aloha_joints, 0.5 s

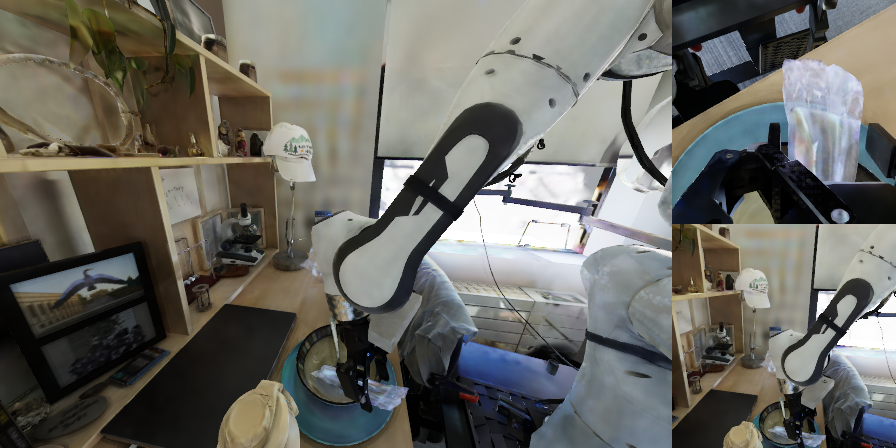R joints -5 2 3 -149 8 132 12, 343 10 79, -34 13 -93, 37 93 0, 66. Camera 349 313 504, 26 -92 -30, -96 -28 3
[-0.087, 0.040, 0.046, -2.599, 0.137, 2.295, 0.206, 0.75]

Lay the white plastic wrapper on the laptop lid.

[-0.082, 0.020, 0.044, -2.623, 0.144, 2.309, 0.197, 0.14]
